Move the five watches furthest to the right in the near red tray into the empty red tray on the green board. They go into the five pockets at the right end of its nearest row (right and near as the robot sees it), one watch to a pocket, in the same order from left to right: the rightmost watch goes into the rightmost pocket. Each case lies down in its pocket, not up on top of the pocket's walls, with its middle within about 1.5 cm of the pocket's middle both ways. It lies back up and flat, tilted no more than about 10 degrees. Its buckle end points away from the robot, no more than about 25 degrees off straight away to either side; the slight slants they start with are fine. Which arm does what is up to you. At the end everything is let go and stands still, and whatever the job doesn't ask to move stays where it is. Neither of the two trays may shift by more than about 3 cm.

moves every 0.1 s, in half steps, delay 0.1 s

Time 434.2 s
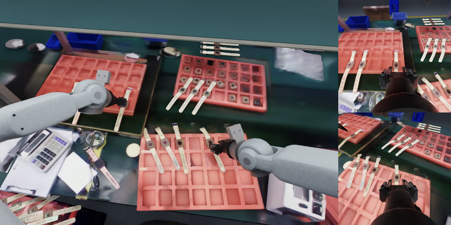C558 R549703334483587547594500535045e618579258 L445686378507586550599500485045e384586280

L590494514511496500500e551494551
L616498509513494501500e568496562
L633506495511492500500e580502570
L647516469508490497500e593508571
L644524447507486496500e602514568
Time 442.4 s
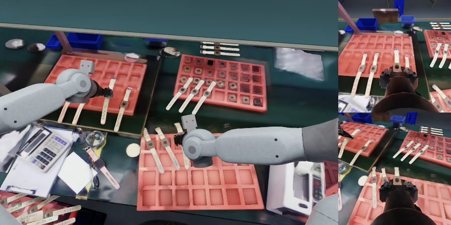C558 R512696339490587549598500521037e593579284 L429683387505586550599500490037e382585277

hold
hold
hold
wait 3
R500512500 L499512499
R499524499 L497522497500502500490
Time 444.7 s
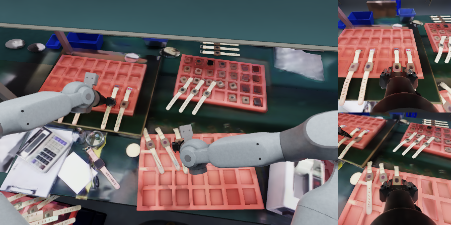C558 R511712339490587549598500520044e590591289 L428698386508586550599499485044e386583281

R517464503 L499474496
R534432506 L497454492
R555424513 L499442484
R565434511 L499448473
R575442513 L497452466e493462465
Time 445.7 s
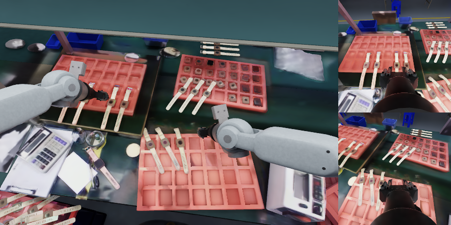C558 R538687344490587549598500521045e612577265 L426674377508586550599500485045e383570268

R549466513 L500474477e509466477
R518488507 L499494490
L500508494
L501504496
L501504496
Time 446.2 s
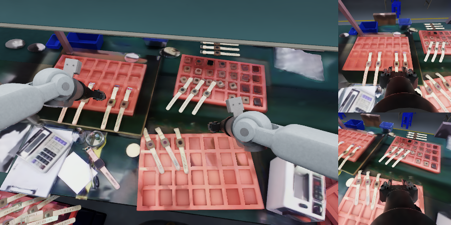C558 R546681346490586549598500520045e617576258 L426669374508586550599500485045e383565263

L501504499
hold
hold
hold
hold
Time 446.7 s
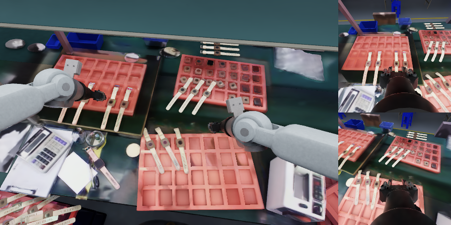C558 R546681346490587549598500520045e617576258 L426670373508587550599500485045e384565264

L504498504501500501500e503500503
L520498517507500504500e513496516
L542496534513500507500e528494534
L571500540514500509500e541494552
L593502543517498509500e554498565
L619510537518498507500e565504577
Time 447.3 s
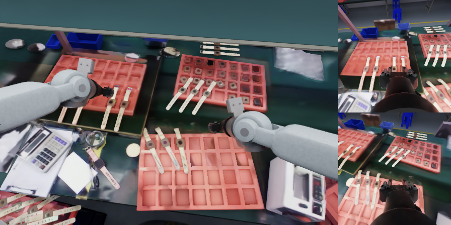C558 R546681346490587549598500520045e617576258 L433669380503582556599505487045e388565270

L640522522517496506500e575514586
L657538499513494501500e585528591
L668552471508492497500e592540592
L668566442504488493500e596554588
L664576410497484489500e597564581
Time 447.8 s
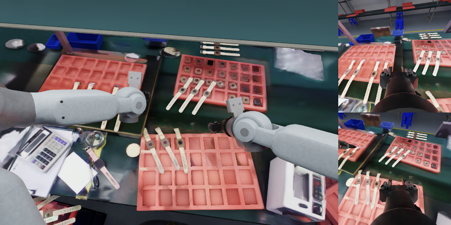C558 R546681346490587549598500520045e617576258 L471677383495573568600509497045e410572293

L650582382489482489500e596572568
L633580362483482489500e590576557
L614574353480482489500e583574544
L592564355480484491500e575568533
L571550367480486494500e562560523
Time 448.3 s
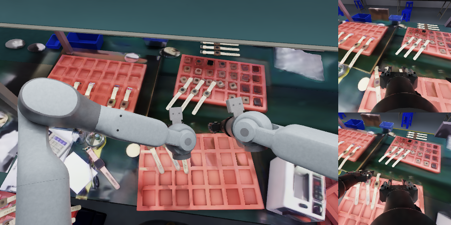C558 R546681346490587549598500520045e617576258 L504697351491581558599500515045e432589309

L550534394482490496500e545546514
L530518436489494497500e524526507
L511506475e510510501
L501502493
hold
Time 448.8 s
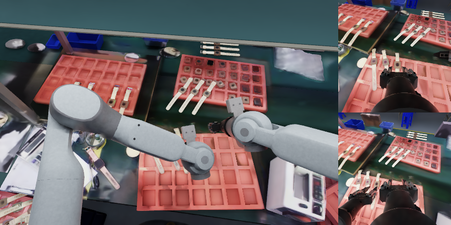C558 R546681346490587549598500520045e617576258 L513703334490586549598500521045e441598312

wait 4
L500510506
L501520513500502500500
L501524521e484550504
L500518517e482554504
L499520513
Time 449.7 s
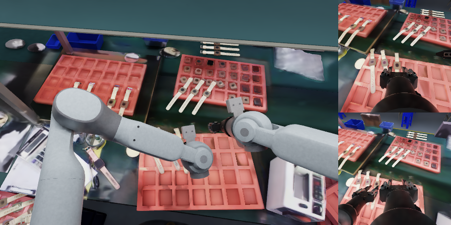C558 R546681346490587549598500520045e617576258 L513707335490587549598500520045e440603312

L503520517
L499524521500502500500
L497518514e489530500
L496514513e489532500
L500514508
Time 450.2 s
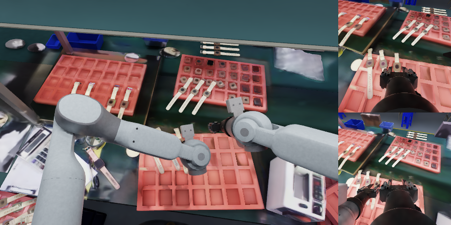C558 R546681346490587549598500520045e617576258 L513711338490587549598500519045e438610312

L500508508503500500481
L500502506503500500481
L501502501500500500486
L501502501500502500490
L501502501500502500490
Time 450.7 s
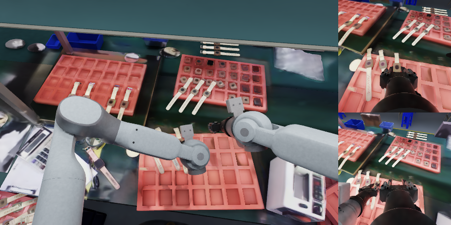C558 R546681346490587549598500520045e617576258 L512713340490586549598500520037e437611312

L500502500500500500490
L499464501
L496428501
L489406511501508499490
L477414511500514500490
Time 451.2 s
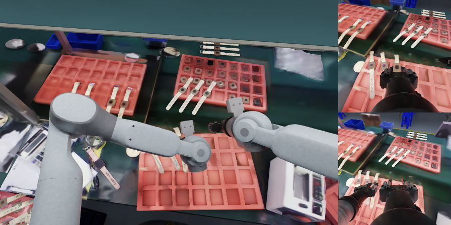C558 R546681346490587549598500520045e617576258 L512706340490587549598500520037e436608312

L466418514500518500490
L463418517501522499490
L456422518501522499490
L456424518500522500490
L455426520500522500490
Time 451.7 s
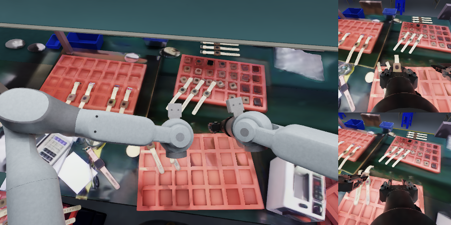C558 R546681346490587549598500520045e617576258 L502684344499587550600500501037e416595306

L453426521501520499490
L472456511500510497490
L493484504
hold
hold
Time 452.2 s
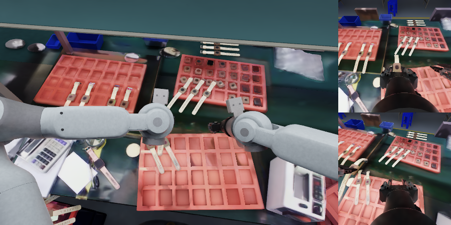C558 R546681346490587549598500520045e617576258 L495673347505587550600500490037e403590298

hold
L499498507e499496499
L489500531504502499490e493492493
L470502564507500499490e484484484
L446504590508498500490e477478477
L425504612511500500490e472474472
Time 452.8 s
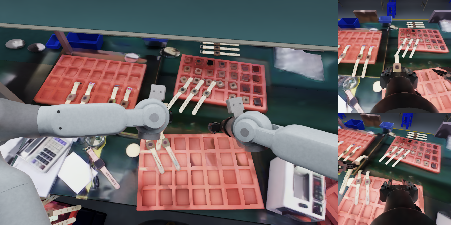C558 R546681346490587549598500520045e617576258 L493673353507586551599499488037e402589297

L398506621511500500490e465472465
L370508618507498501490e463472460
L347508610504498504490e462472456
L327508596e463474455
L316510573499496504490e462478453
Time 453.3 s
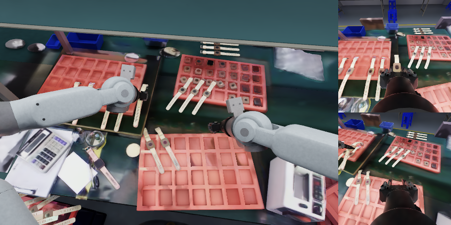C558 R546681346490587549598500520045e617576258 L464676382509582557599500485037e393581287

L310512550496494504490e463482455
L320512529493494501490e469486457
L336512511492494500490e472490460
L360508498493492501490e477492469
L393506494493494501490e485496476
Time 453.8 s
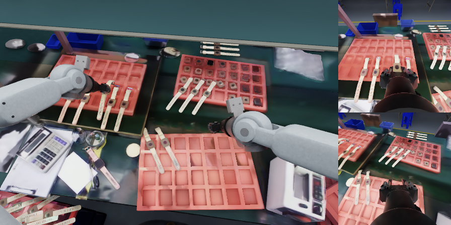C558 R546681346490587549598500520045e617576258 L423679390507585552599500488037e385578277

L438502494e492498486
L470498501e496498493
L493498501
L497498503
hold
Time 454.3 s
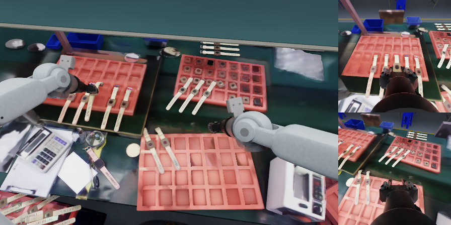C558 R546681346490587549598500520045e617576258 L412680389506587550599499490037e383577274

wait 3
L499510499
L497524497
L497532494500504500490
L497530494e518484513
L497528497e525480517
L499526499499502501490
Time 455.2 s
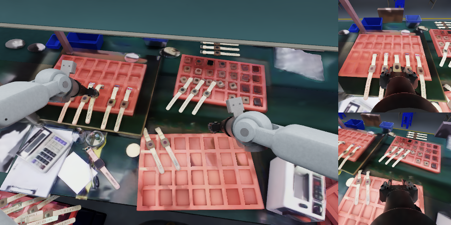C558 R546681346490587549598500520045e617576258 L411686389507586550599499488037e384577275

L496530499500504500490
L496528499
L497526500e516496516
L500526500e521494518
L499530499
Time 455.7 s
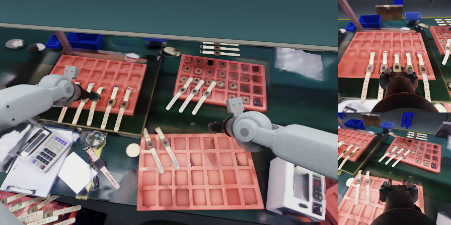C558 R546681346490587549598500520045e617576257 L411692389508586550599500486037e387577279

L497526497497500500490
L499520499
L499516501
L500510500500500500514
L501502501500500500506
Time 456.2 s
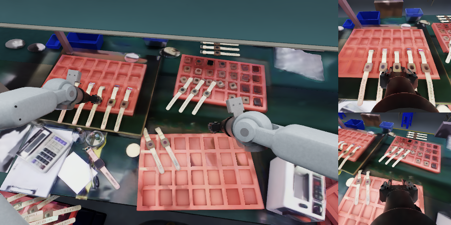C558 R546681346490587549598500520045e617576257 L411698389507587549599500485037e389578281

L501496501500500500507e510488504
L501494501e511486503
L497458492
L496424479
L496406467
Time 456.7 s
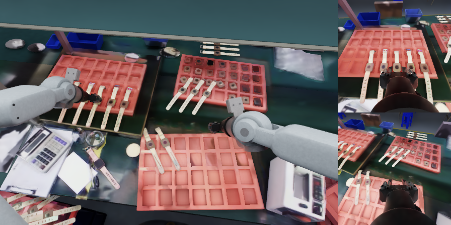C558 R546681346490587549598500520045e617576257 L411692388507587549599500485045e390574279

L496418453
L494424446e495440435
L497422446e507436436
L499456465
L501492484
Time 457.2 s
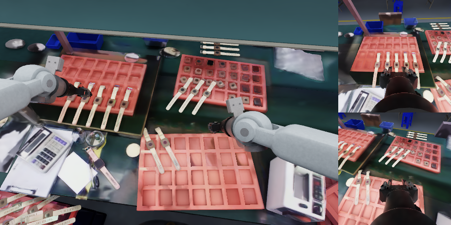C558 R546681346490587549598500520045e617576257 L409670378507586550599500486045e387561264

L501510493
L503504497
hold
hold
hold
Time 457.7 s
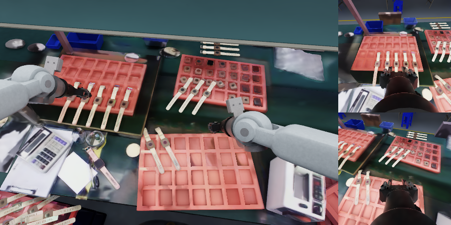C558 R546681346490587549598500520045e617576257 L409670377507587549599500485045e387560263

hold
hold
hold
hold
hold
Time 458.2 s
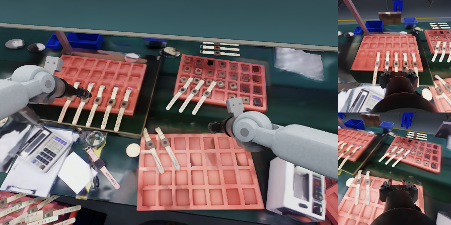C558 R546681346490587549598500520045e617576257 L409670376507587549599500485045e387560263

hold
hold
hold
hold
hold
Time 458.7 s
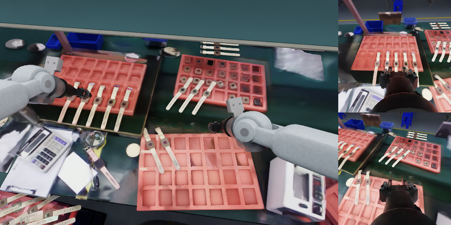C558 R546681346490587549598500520045e617576257 L409670376507587549599500485045e387560263

done
